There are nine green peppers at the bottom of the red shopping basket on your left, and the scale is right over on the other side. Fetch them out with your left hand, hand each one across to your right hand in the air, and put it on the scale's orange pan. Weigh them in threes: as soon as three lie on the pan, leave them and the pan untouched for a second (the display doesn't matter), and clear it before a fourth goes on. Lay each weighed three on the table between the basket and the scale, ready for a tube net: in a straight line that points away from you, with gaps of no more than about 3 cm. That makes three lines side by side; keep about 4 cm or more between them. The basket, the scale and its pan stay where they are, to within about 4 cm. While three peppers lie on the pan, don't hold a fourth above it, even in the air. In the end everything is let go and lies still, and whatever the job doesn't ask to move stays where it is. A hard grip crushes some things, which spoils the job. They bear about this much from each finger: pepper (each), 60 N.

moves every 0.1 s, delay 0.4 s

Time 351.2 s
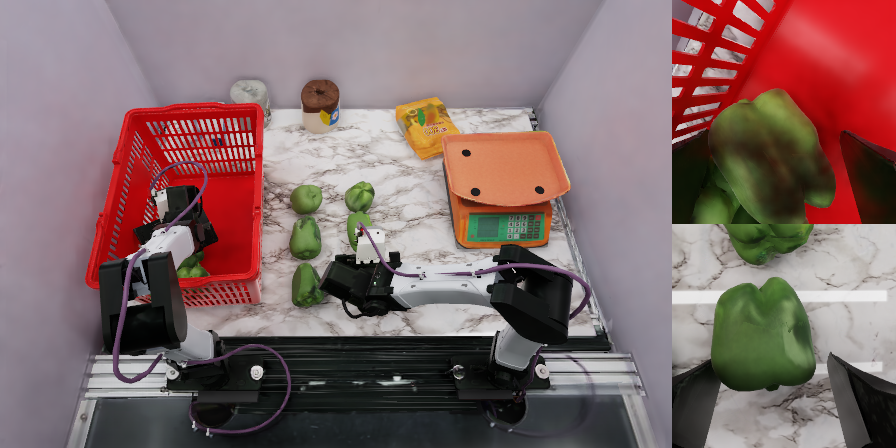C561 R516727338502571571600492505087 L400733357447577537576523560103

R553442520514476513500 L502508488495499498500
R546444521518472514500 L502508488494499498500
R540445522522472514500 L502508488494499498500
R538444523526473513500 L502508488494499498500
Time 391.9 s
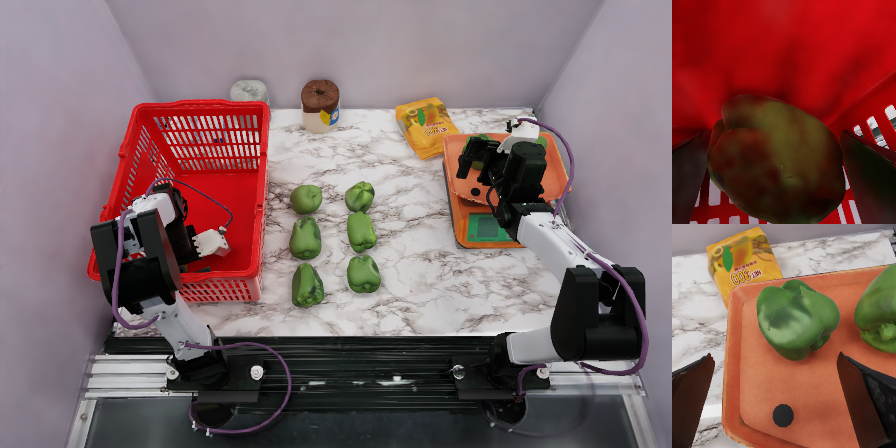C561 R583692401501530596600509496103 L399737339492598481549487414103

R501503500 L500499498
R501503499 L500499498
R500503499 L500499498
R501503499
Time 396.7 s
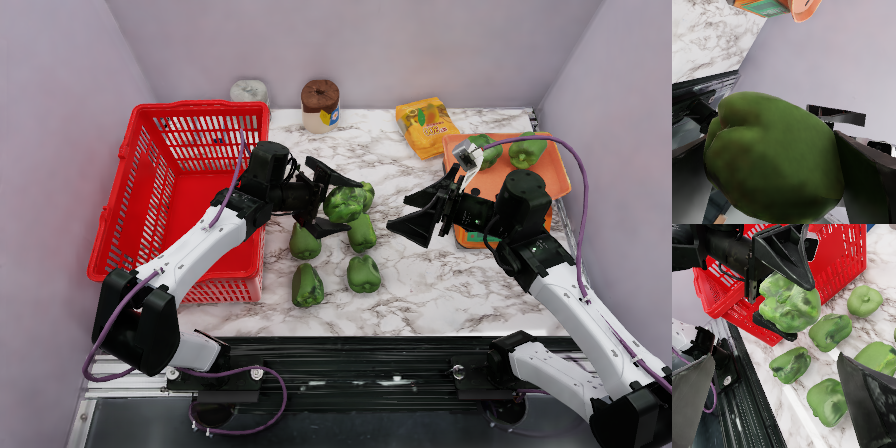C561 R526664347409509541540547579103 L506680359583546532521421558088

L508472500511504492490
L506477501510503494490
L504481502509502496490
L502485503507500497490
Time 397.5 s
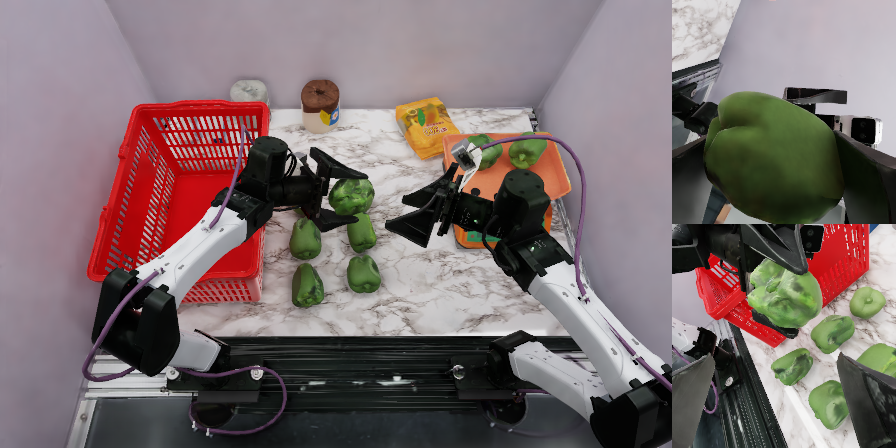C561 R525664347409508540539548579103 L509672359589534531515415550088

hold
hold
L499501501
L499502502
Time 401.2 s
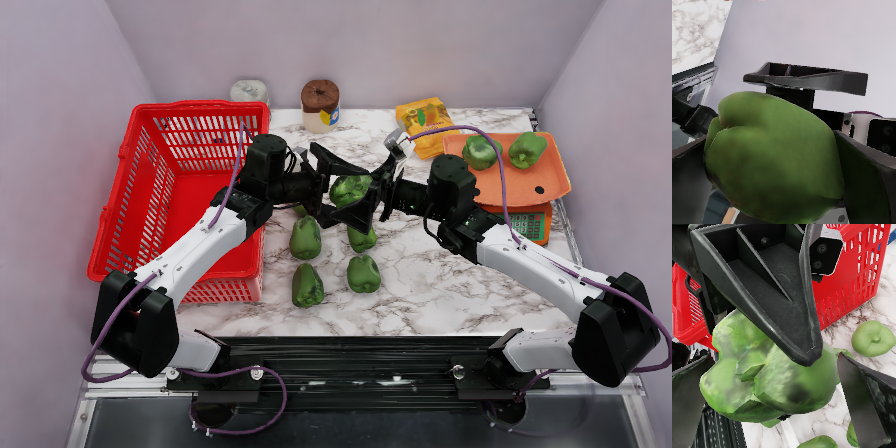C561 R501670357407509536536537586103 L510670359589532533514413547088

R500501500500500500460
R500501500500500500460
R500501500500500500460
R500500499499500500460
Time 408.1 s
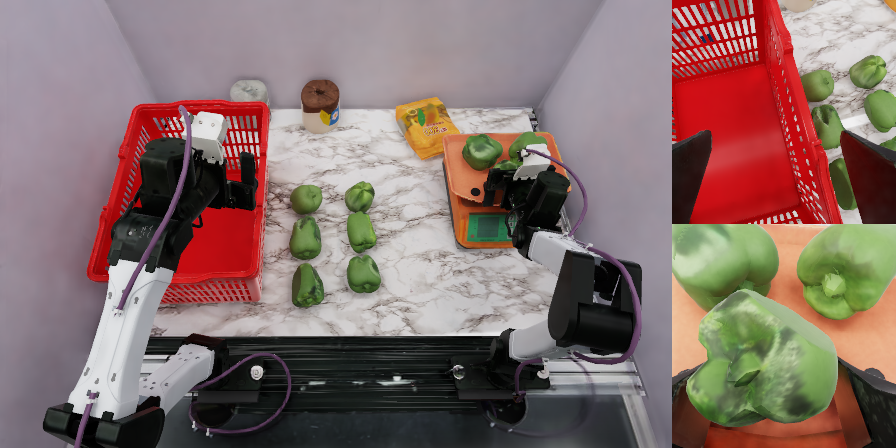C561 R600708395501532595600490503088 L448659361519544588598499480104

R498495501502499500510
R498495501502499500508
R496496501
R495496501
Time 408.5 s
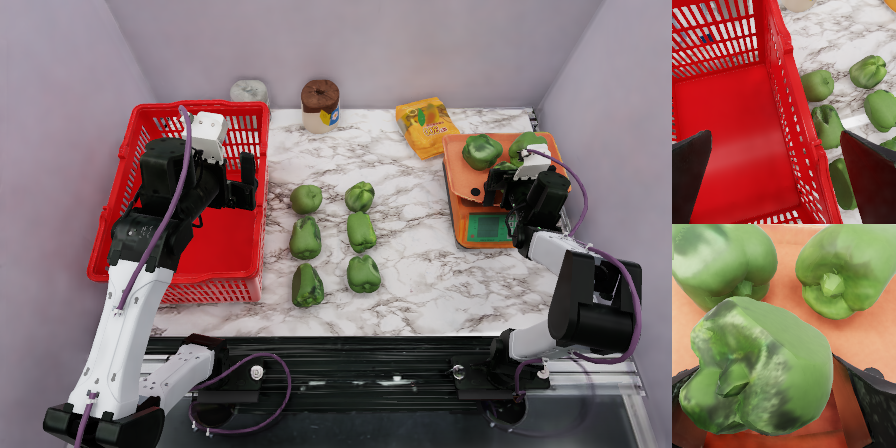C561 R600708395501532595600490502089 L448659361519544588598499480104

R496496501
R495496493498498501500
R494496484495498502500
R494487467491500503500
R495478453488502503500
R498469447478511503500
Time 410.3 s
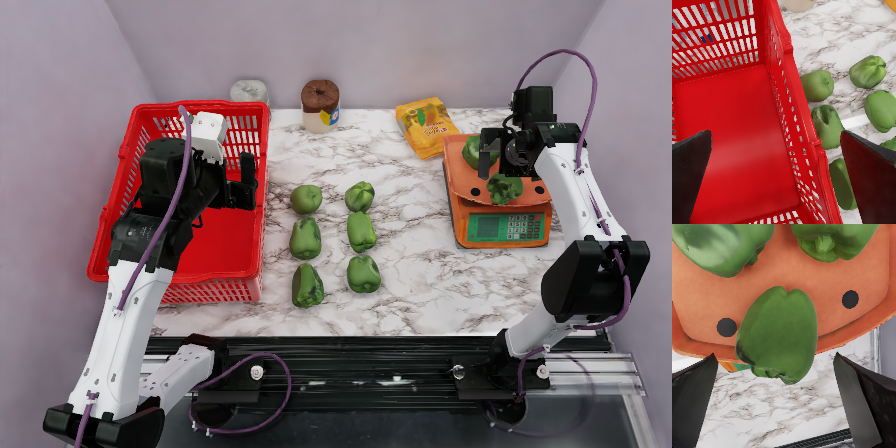C561 R595692386521583551598483487097 L448659361519544588598499480104

R501484508507502500500
R500489506505501500500
R500493505504500500500
R500497504
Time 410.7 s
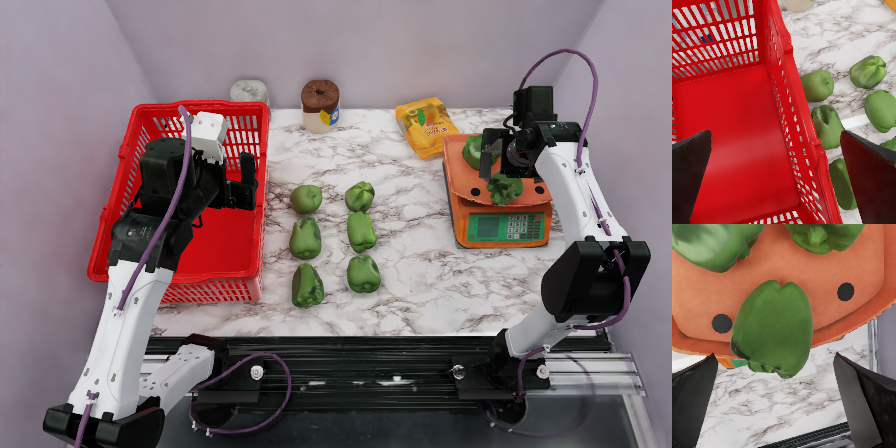C561 R595690386524583551597482483097 L448659361519544588598499480104

R499500502
hold
R499503499
R499503499
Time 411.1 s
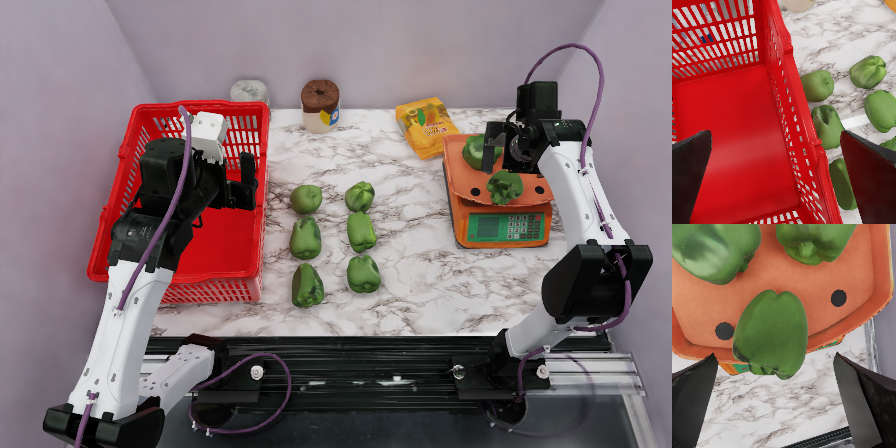C561 R596687387525580554597483481097 L448659361519544588598499480104

R499503498
R499503498
R499503498
R499503498
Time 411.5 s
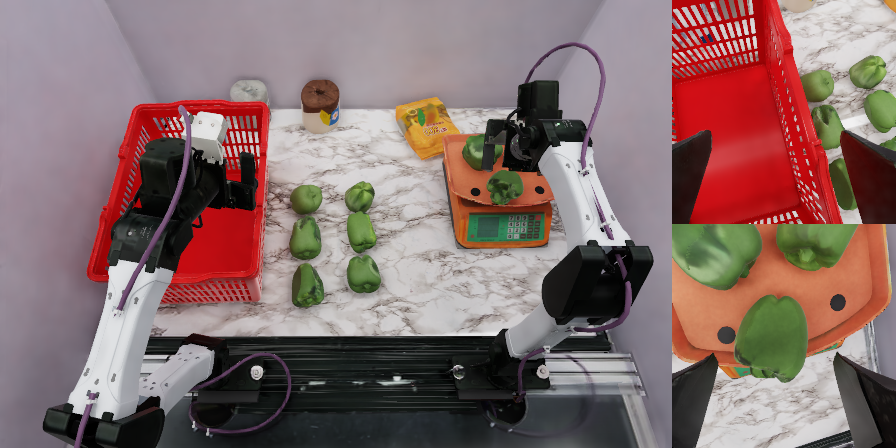C561 R596686388525579556597484480097 L448659361519544588598499480104

R500503498
R500503498
R500503498
R500503499
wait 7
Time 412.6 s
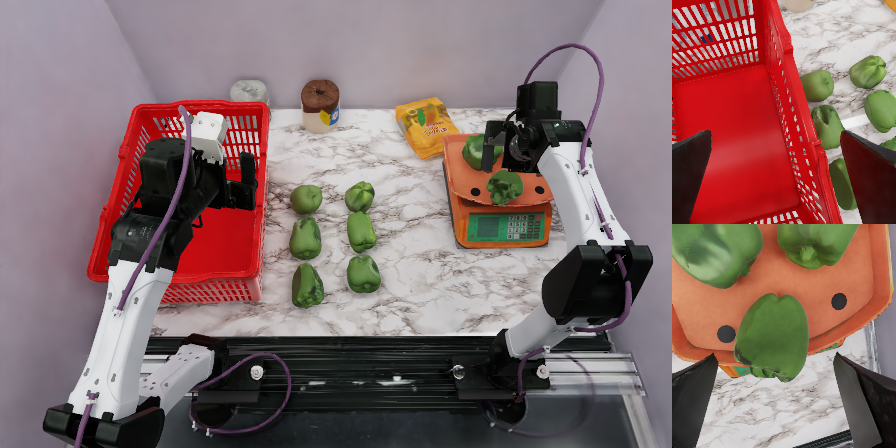C561 R596687388525580555597483480097 L448659361519544588598499480104

hold
hold
hold
hold
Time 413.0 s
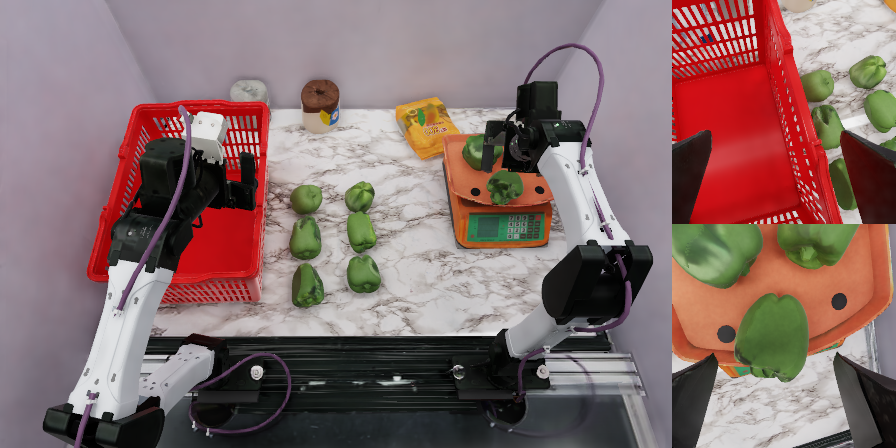C561 R596687388525580555597483481097 L448659361519544588598499480104

hold
hold
R498495498509504501500
R495490497518508502500
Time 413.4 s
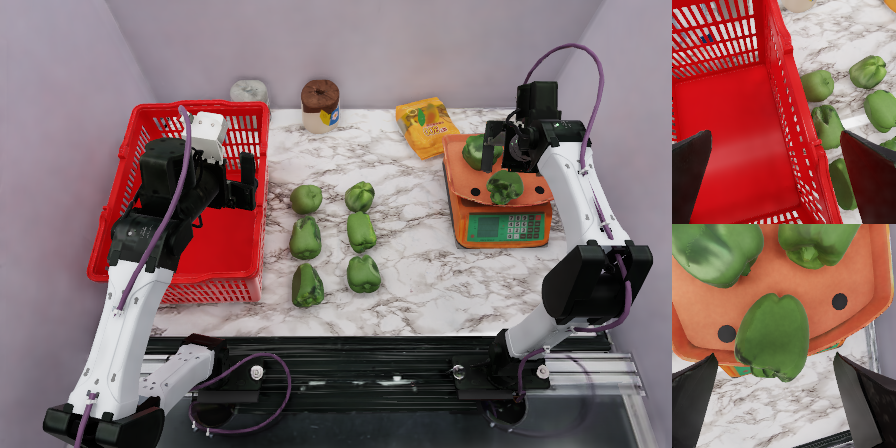C561 R595687388524580555597484481097 L448659361519544588598499480104

R494502496522506502500
R495509502525504502500
R502525513519503501500
R508536522511503500500
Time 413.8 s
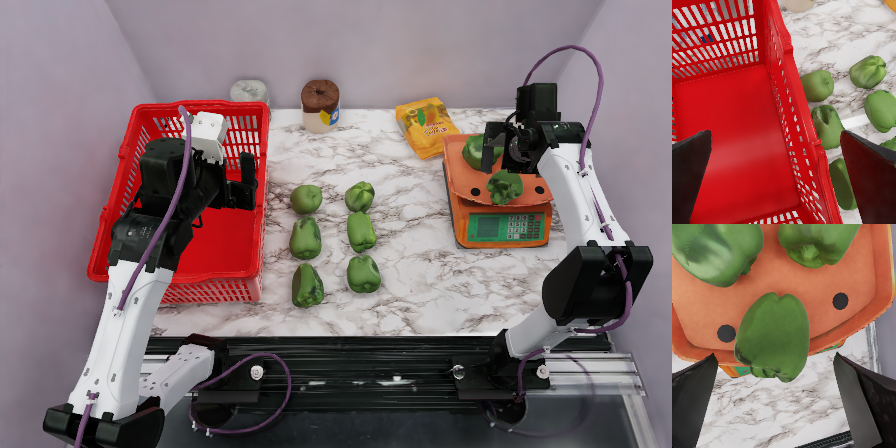C561 R595688387524579556597484480097 L448659361519544588598499480104

R510532527507503500500
R510528525505502500500
R509522520504502500500
R507517517504501500500
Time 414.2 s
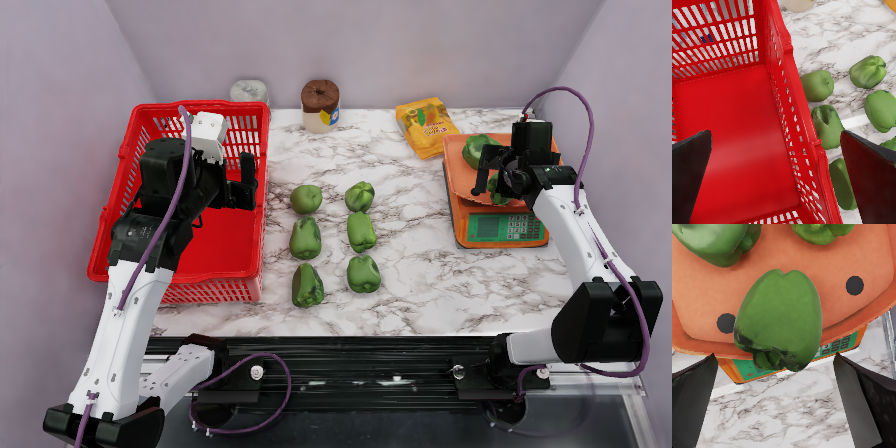C561 R594696381524572565597488477097 L448659361519544588598499480104

R505513514503501500500
R505513510501501500500
R504509508
R504506507
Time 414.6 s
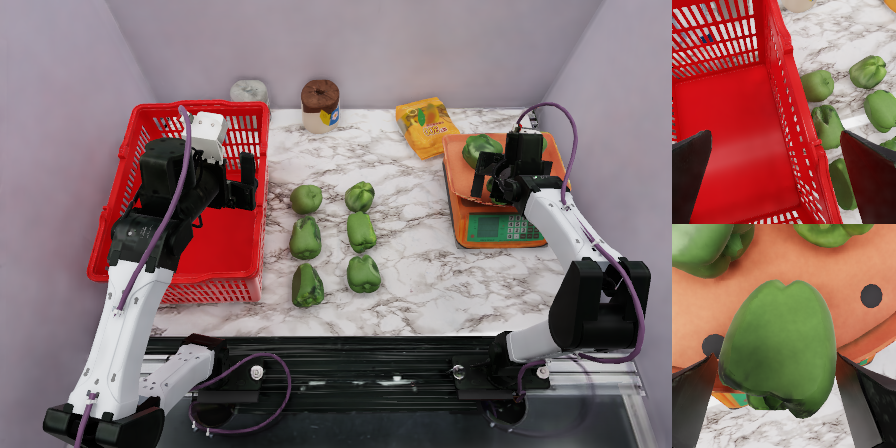C561 R596706385525571566596489475097 L448659361519544588598499480104

R503504505
R503504505
R503504505
R503504505
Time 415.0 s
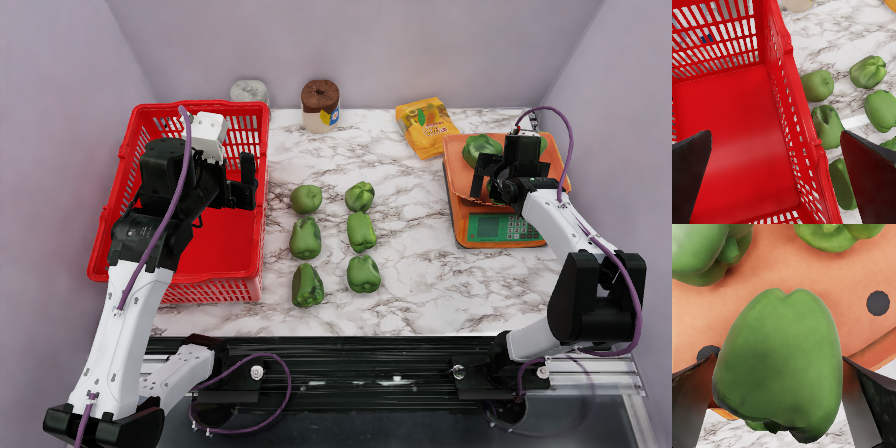C561 R596709387525570566596489475097 L448659361519544588598499480104

R502504504
R501502503
hold
hold
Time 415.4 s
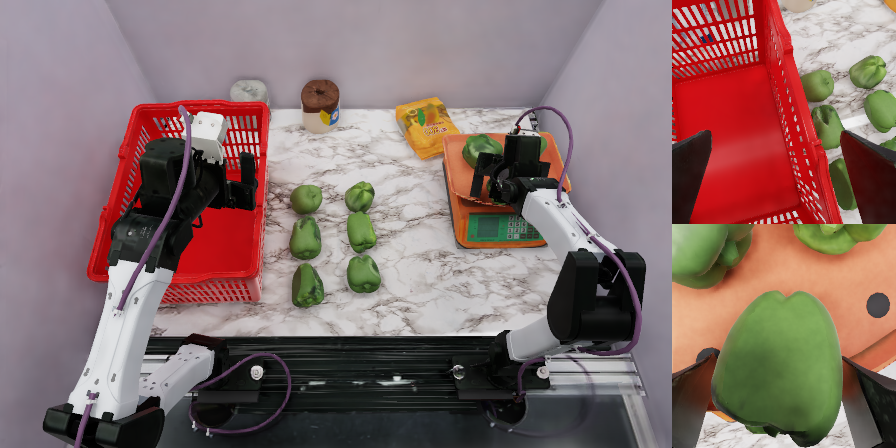C561 R597709388526570566596489475097 L448659361519544588598499480104

hold
hold
hold
R500500500500500500460
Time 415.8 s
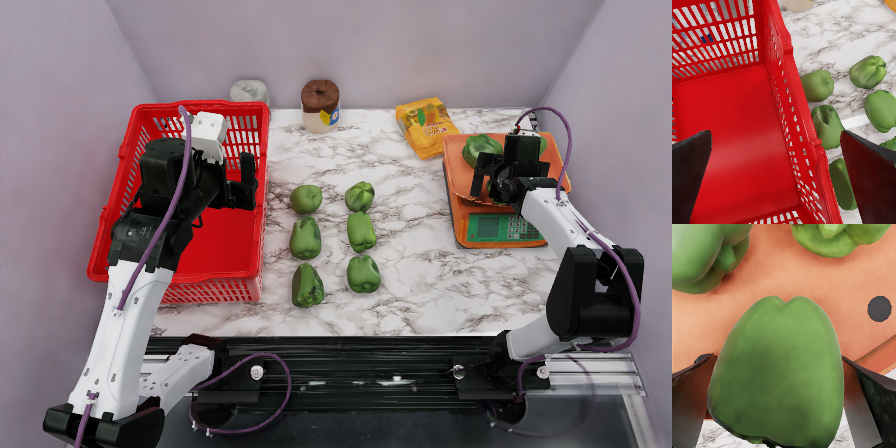C561 R597710388526570566596489475097 L448659361519544588598499480104

R500500500500500500460
R500499500500500500460
R500499500500500500460
R500499500500500500460
R500499500500500500460
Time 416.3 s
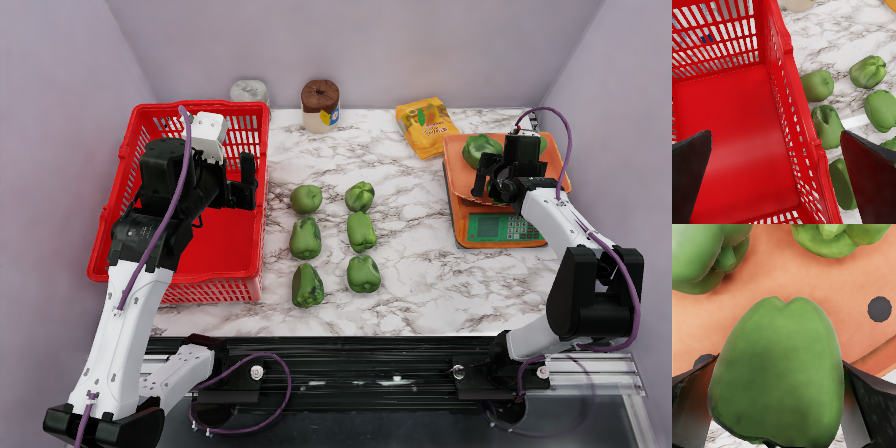C561 R597710388526570566596489475079 L448659361519544588598499480104

hold
hold
R500494495498500500490
R500489490495500500490
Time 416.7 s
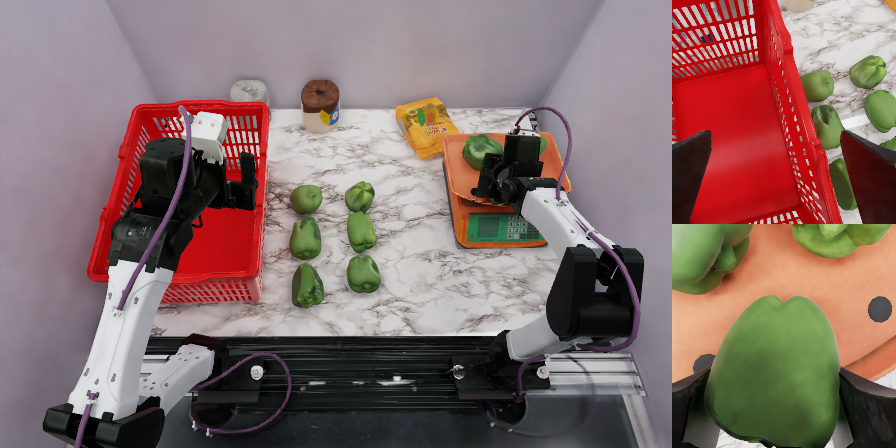C561 R597710388526570566596489475071 L448659361519544588598499480104

R502470488494502500490
R504452487494504499490
R489441491497508496490
R474438495500512493490
R447457498501512491490
R428478501501511491490
R422507503501509492490
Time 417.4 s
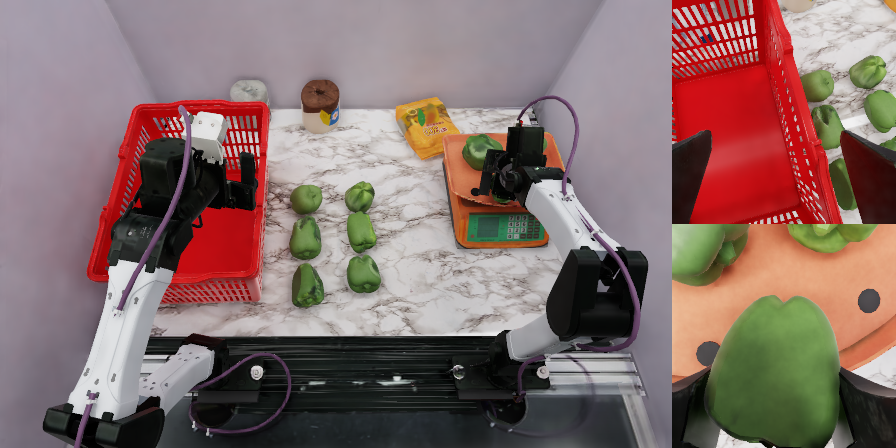C561 R597704387526574562596487475071 L448659361519544588598499480104

R423522505502508493490
R425531512506503496490
R423531520509498499490
R438531527513487505490
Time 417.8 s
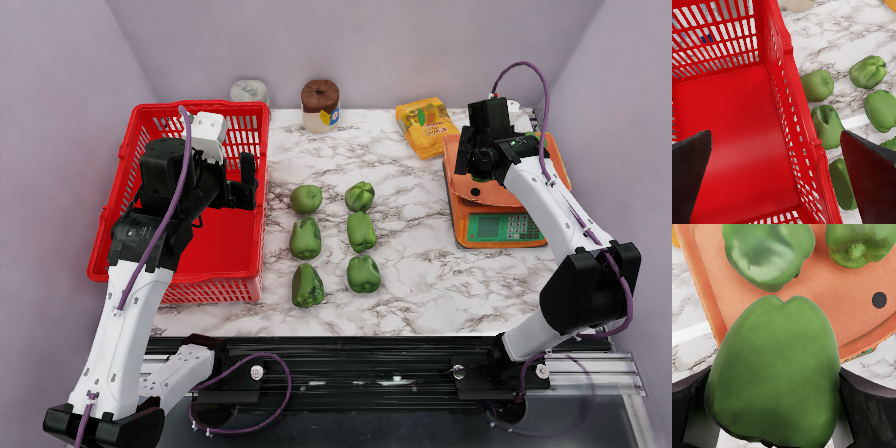C561 R581690389531571564595483473071 L448659361519544588598499480104

R451529533516477511490
R480535529515475513490
R498541524511475512490
R505529520510483510490
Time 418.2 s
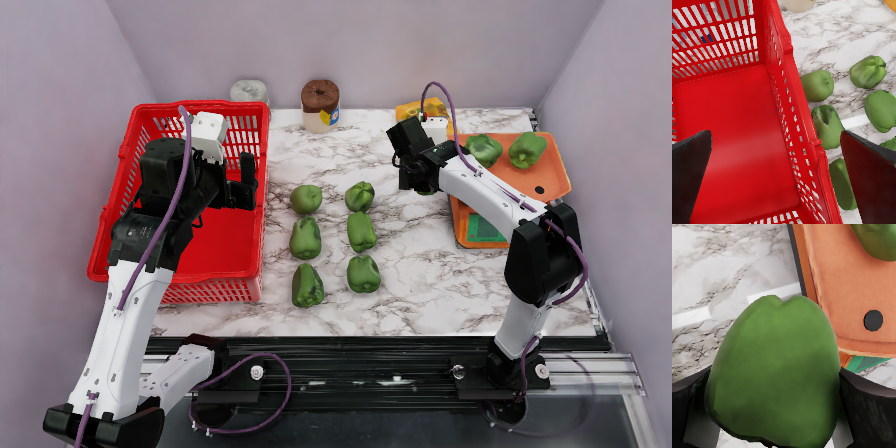C561 R550707391531572562595476480071 L448659361519544588598499480104

R503515518509490507490
R495503516509495505490
R492503511506497503490
R495504506504498502490
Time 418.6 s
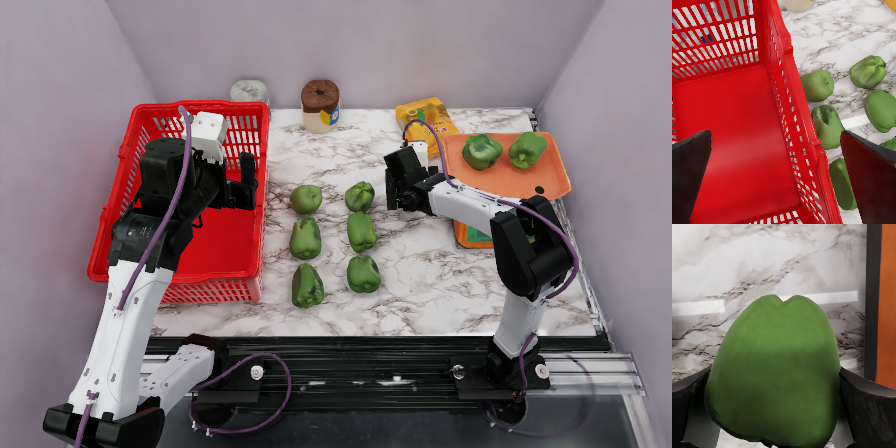C561 R547729392513574566599484499071 L448659361519544588598499480104

R497502503
R497498503503500501490
R497495505503500501490
R497494505504500501490
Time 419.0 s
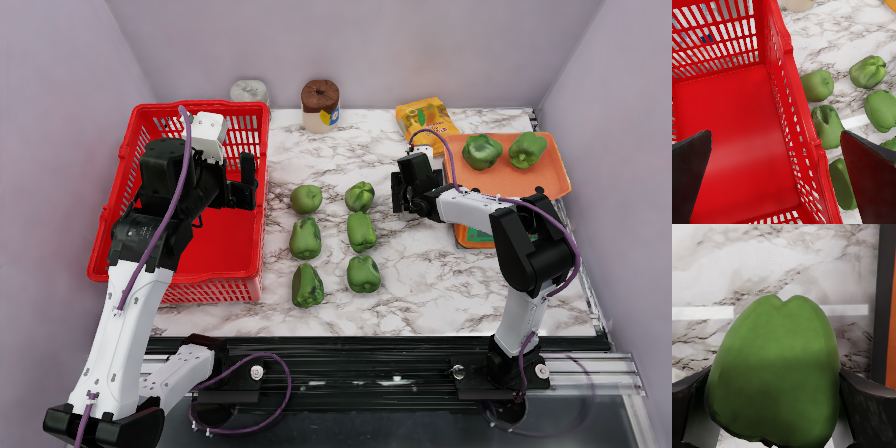C561 R549733395506572569599488504071 L448659361519544588598499480104

R497494505503500501490
R498495504503500501490
R499496502
R499497502
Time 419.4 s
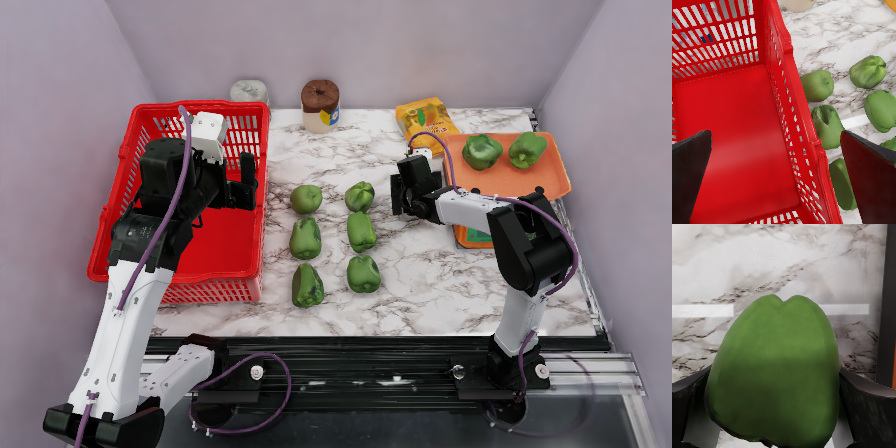C561 R549734395506572569599488504071 L448659361519544588598499480104

R500498500
hold
hold
hold
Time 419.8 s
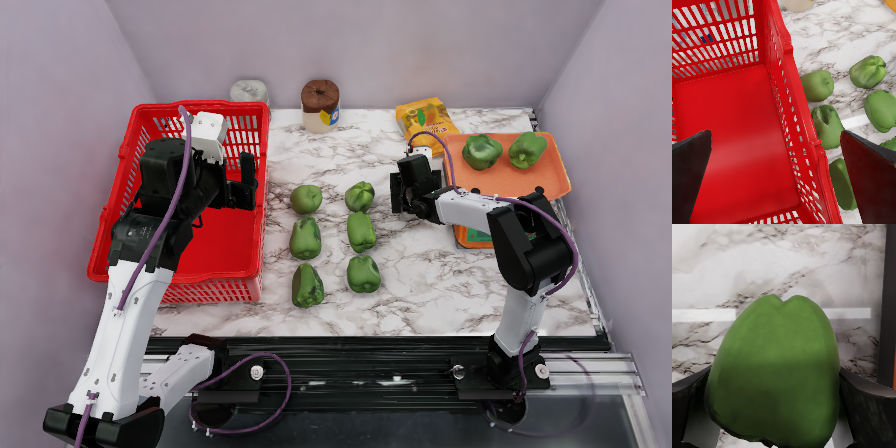C561 R548733396505571570599489504071 L448659361519544588598499480104

R500503502
R499507506502500500490
R500511505501500500490
R501516503
R502515500
R502511500
R501506501
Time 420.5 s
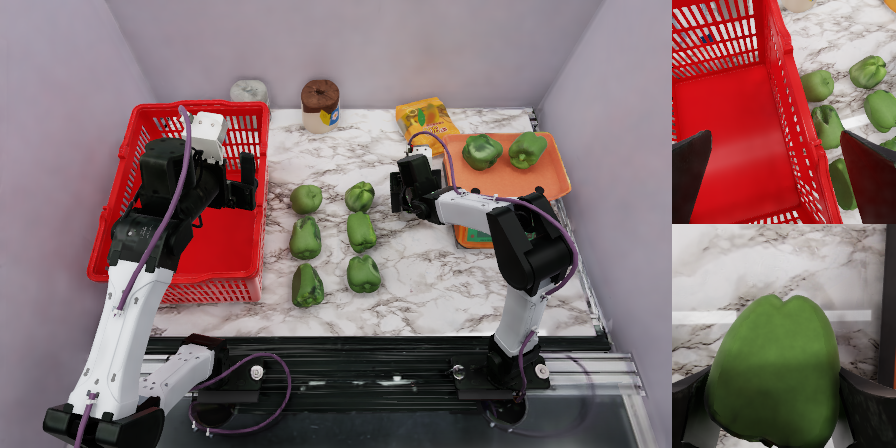C561 R548733397504570572599489504071 L448659361519544588598499480104

R501503502
R501504501499501499514
R502504501499501499512
R502504501499501499511
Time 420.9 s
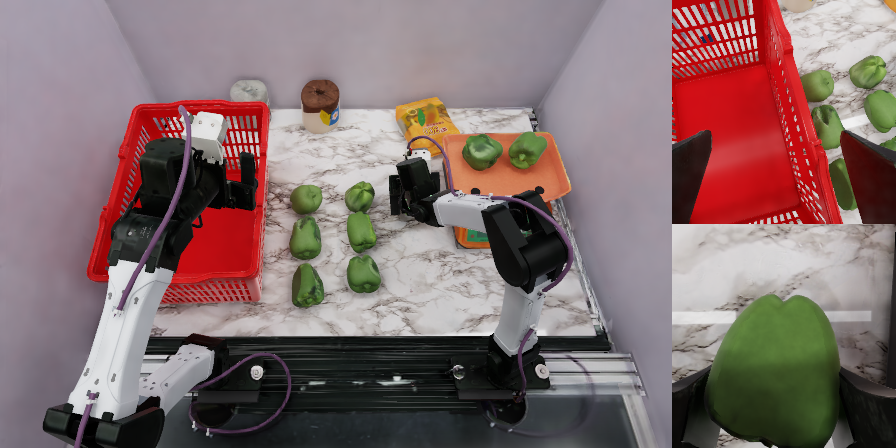C561 R548736397505570571599489505071 L448659361519544588598499480104

R502504500
R502503500
R502502499
R502501500499500499510
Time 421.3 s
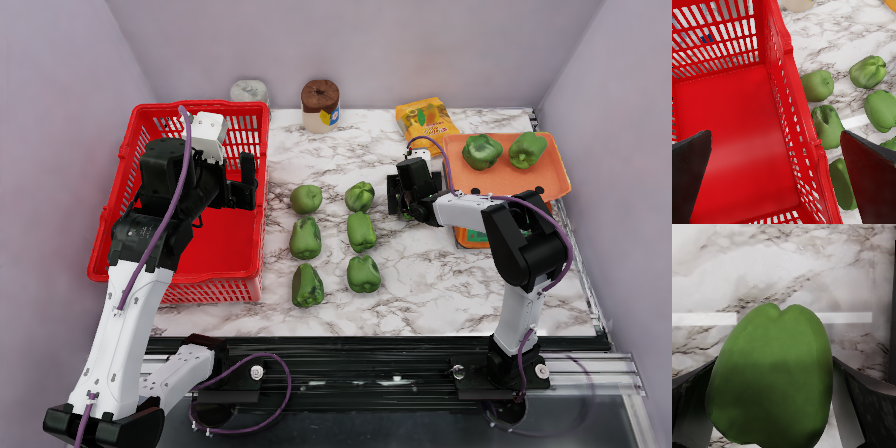C561 R547736397504569572599489505082 L448659361519544588598499480104

R501500500499500500510
R501500500499500500508
hold
hold
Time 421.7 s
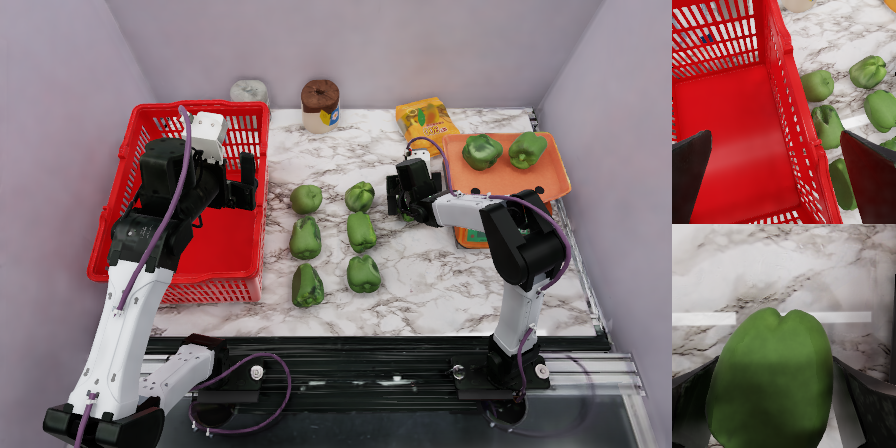C561 R548737397505570572599489504084 L448659361519544588598499480104

R500501498
R501496492497500499500
R502491486496501498500
R503474477495501498500
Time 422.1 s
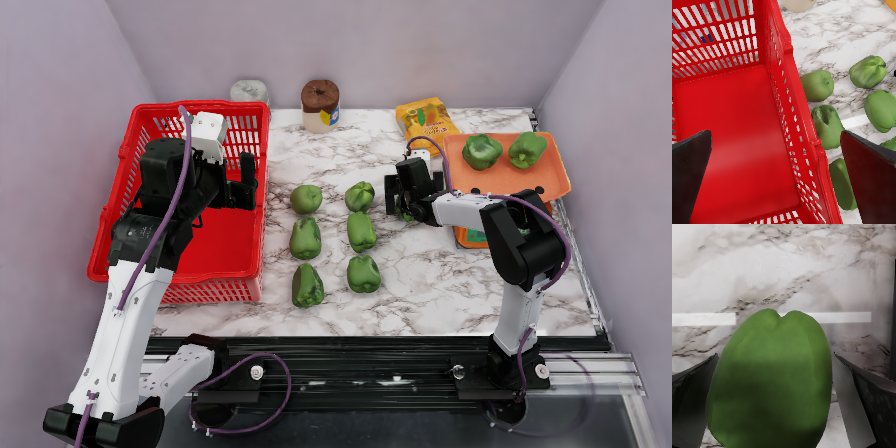C561 R548737398505570572599489504092 L448659361519544588598499480104

R503458470495502498500
R501436462497506499500
R500422460499510500500
R491422469501524502512
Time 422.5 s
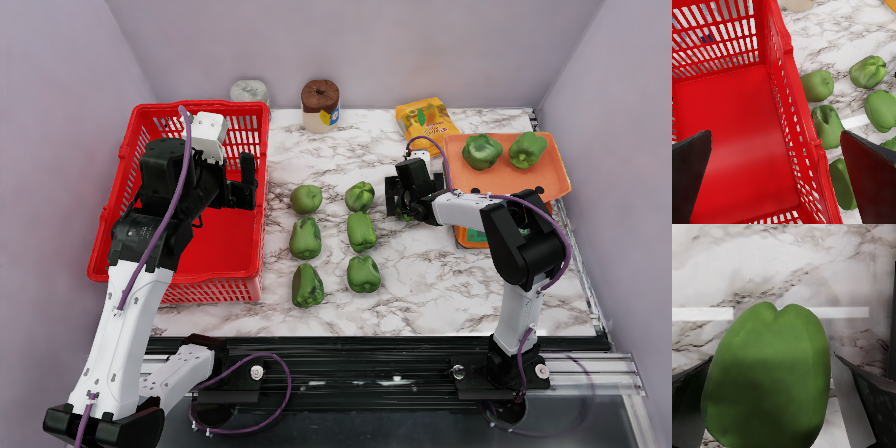C561 R549737396506572569599487504092 L448659361519544588598499480104

R485430477501536503512
R479449491501544504509
R479468498499546503500
R504485505497543502500
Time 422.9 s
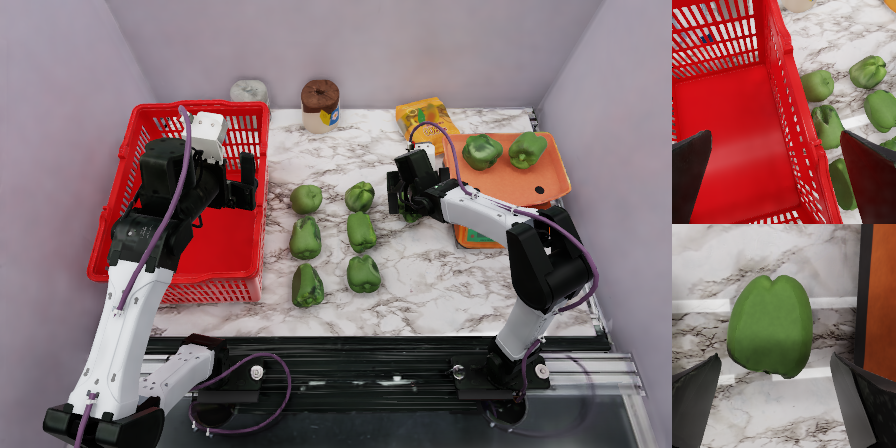C561 R547719388510573568599486501094 L448659361519544588598499480104

R525489509497538502500
R556487511498531502500
R574481517500525502500
R587483517500519501500
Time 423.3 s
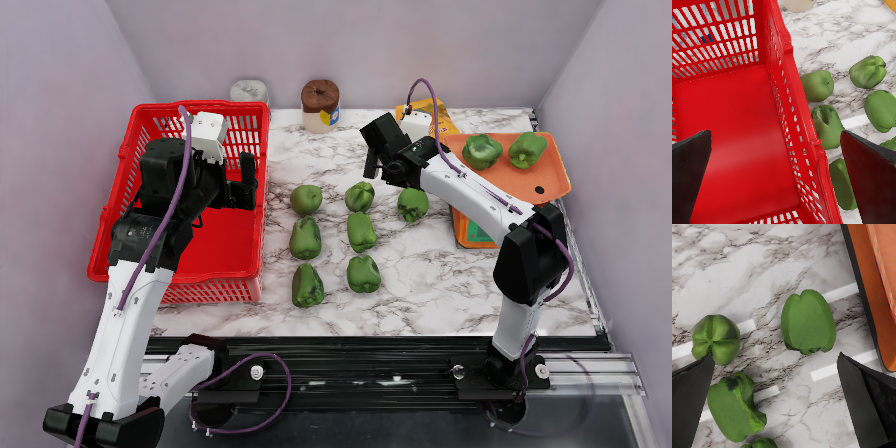C561 R534698392525571566594497467103 L448659361519544588598499480104

R587485516499514501500
R582483511499508502500
R577483508499505503500
R576485507498502503500
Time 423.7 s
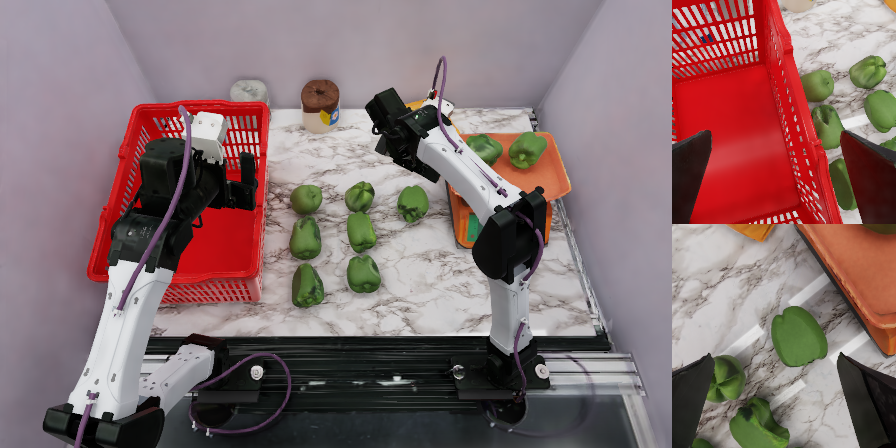C561 R547695399541573555580500440103 L448659361519544588598499480104

R575488508497501503500
R573490509496500504500
R570489512497499504500
R556491514498498504500
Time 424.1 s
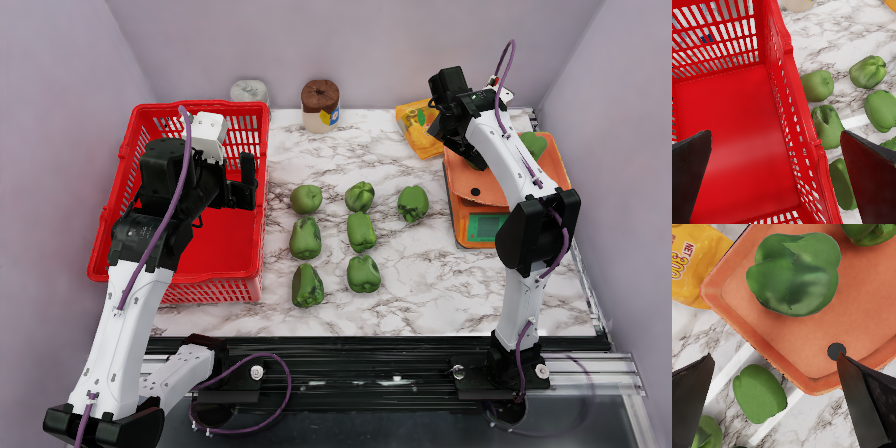C561 R576692405549574547570499428103 L448659361519544588598499480104

R543501510496498503500
R520508504495496502500
R502508500496495502500
R494505498497495502500
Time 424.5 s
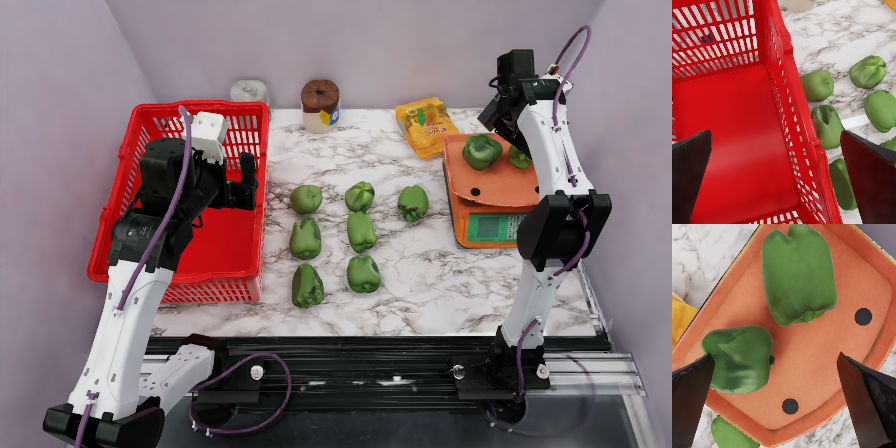C561 R603687408550575543564500423103 L448659361519544588598499480104

R493503498498497502500
R494503498498497502500
R494502498499498502500
R495502498
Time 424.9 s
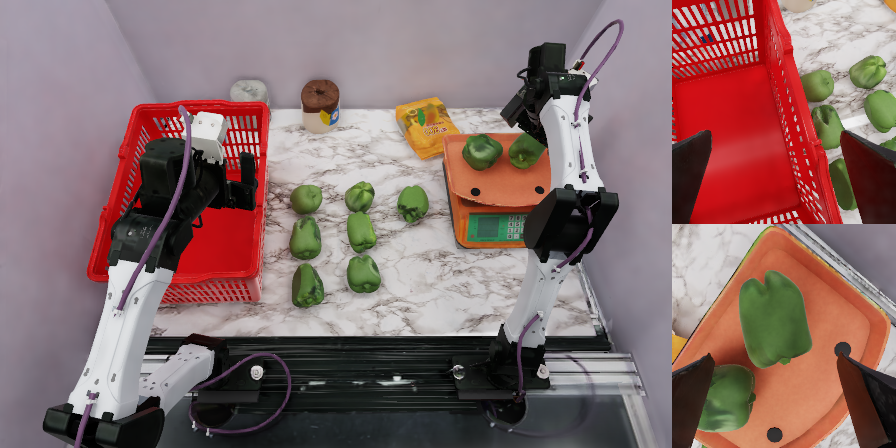C561 R613688411550576541564499423103 L448659361519544588598499480104

R496502499
R497501498
R498501498
R498500498
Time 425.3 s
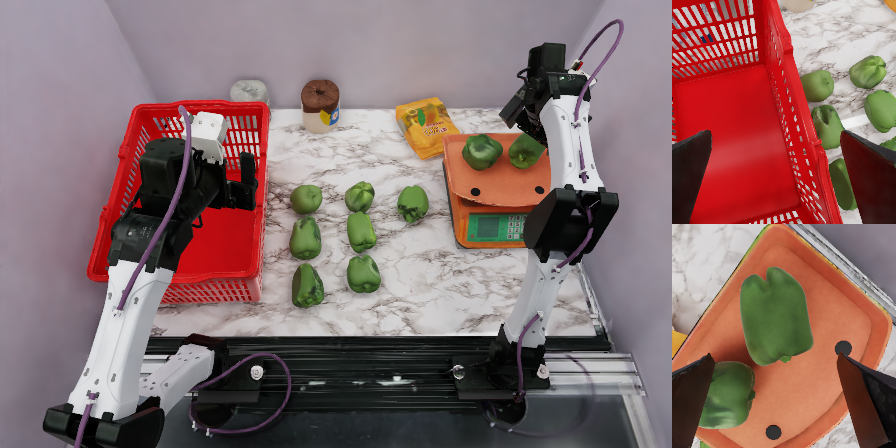C561 R612688411549577541565499424103 L448659361519544588598499480104

R498499499
R499497500
R500497499
R501497499
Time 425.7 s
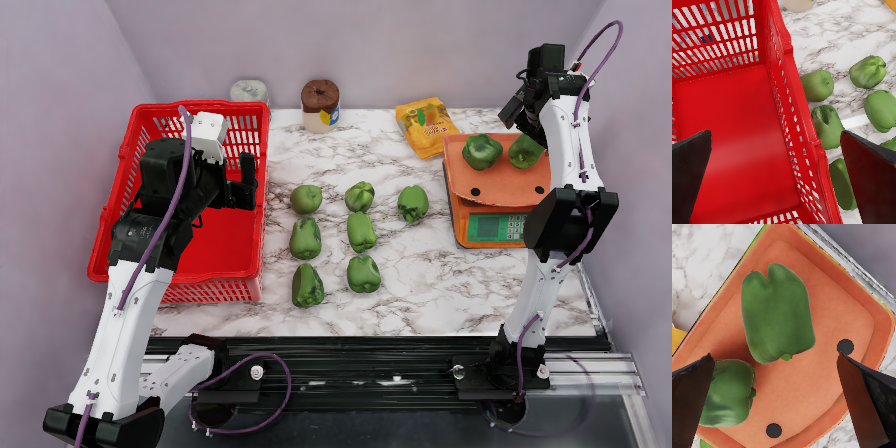C561 R612689410548578541566499425103 L448659361519544588598499480104

R501497499
R501495500
R501494500
R501495500
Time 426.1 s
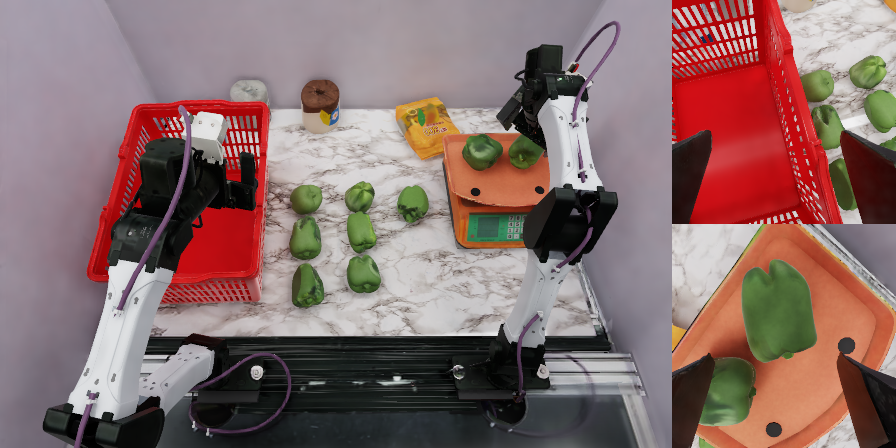C561 R611690410547578540566499425103 L448659361519544588598499480104

R501496501
R501497501
hold
hold
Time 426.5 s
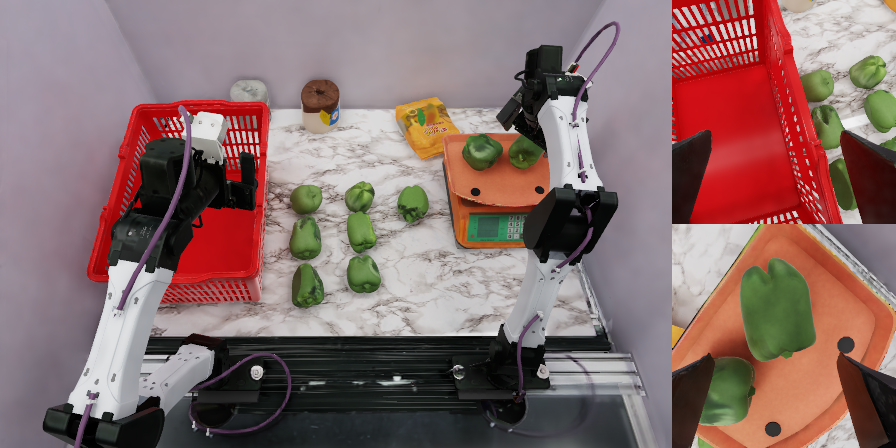C561 R611689410547578540566499425103 L448659361519544588598499480104

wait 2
R504507510500494502500
R507515518500488504500
R512531523501488504500
R517547526501490504500
R516558520498494503500
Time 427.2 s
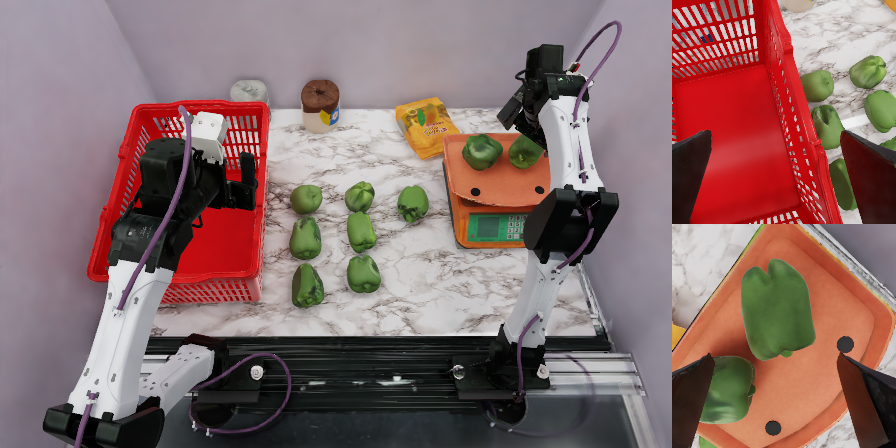C561 R611689410547578541566499425103 L448659361519544588598499480104

R511556516497496502500
R507547514498497501500
R505542511498498501500
R504537508497499501500
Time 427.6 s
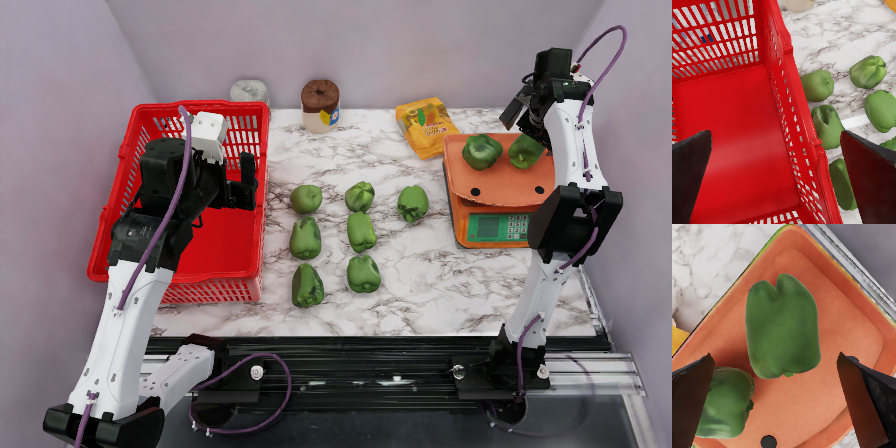C561 R614694413542579545572502430103 L448659361519544588598499480104

R503533506496499501500
R503529504496499502500
R502527502496499502500
R502524501496499501500
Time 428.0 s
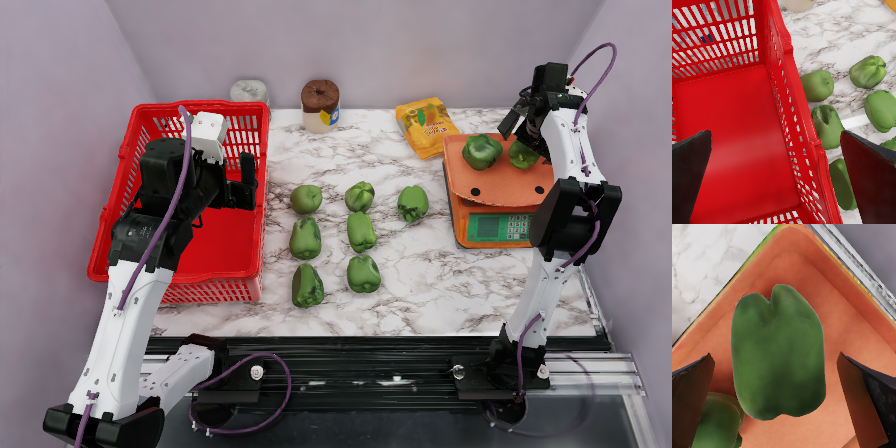C561 R616703416541580545573502431103 L448659361519544588598499480104

R502523501497499501500
R502523500496499501500
R502523500496499501500
R502519501497499501500
